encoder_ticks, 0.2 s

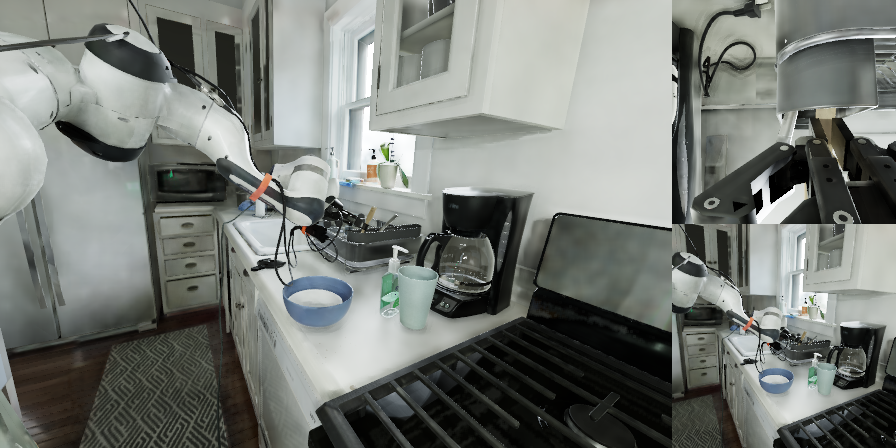R joints 45 67 -65 -93 -55 185 120, 833 -50 168, 75 -48 -45, 54 84 1, 13. Camera 16 -403 365, 85 47 -21, 49 -87 4
2561,2807,1305,995,1427,4152,3408,13

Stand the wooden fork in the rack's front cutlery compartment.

2561,2807,1305,995,1427,4152,3408,3
